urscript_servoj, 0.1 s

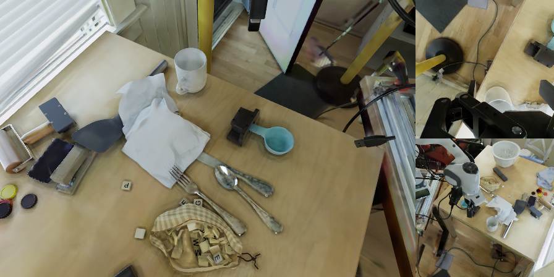R joints -10 3 -16 -130 -5 131 -23, 457 -242 226, -6 -4 -100, -1 100 -4, 89. Camera 518 204 535, 3 -45 -89, -100 -7 0
servoj([-0.1820, 0.0593, -0.2809, -2.2606, -0.0820, 2.2887, -0.3935])
rq_move(0)

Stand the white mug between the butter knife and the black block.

servoj([-0.1869, 0.2372, -0.2713, -2.0925, 0.0132, 2.2992, -0.4547])
